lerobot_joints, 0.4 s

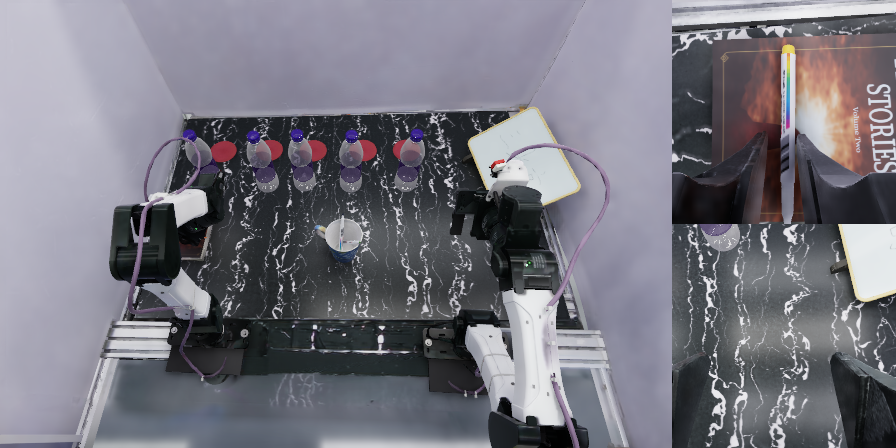R joints 1 37 51 -45 -1 1, 226 -298 248, 86 2 -51, 2 -100 0, 91. L joints 4 93 46 -38 -54 -82, 248 435 44, 2 81 -59, 100 -3 -1, 23. Camera -214 -38 958, 49 5 -87, 6 -100 -3
{"right_j1.pos": 1.1, "right_j2.pos": 37.3, "right_j3.pos": 50.6, "right_j4.pos": -44.7, "right_j5.pos": -0.9, "right_j6.pos": 1.4, "right_grip.pos": 100, "left_j1.pos": 4.3, "left_j2.pos": 92.6, "left_j3.pos": 45.7, "left_j4.pos": -38.4, "left_j5.pos": -54.0, "left_j6.pos": -82.0, "left_grip.pos": 25}

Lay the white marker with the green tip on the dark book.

{"right_j1.pos": 1.1, "right_j2.pos": 37.3, "right_j3.pos": 50.6, "right_j4.pos": -44.7, "right_j5.pos": -0.9, "right_j6.pos": 1.4, "right_grip.pos": 100, "left_j1.pos": 4.2, "left_j2.pos": 92.3, "left_j3.pos": 46.2, "left_j4.pos": -39.3, "left_j5.pos": -54.4, "left_j6.pos": -82.0, "left_grip.pos": 26}
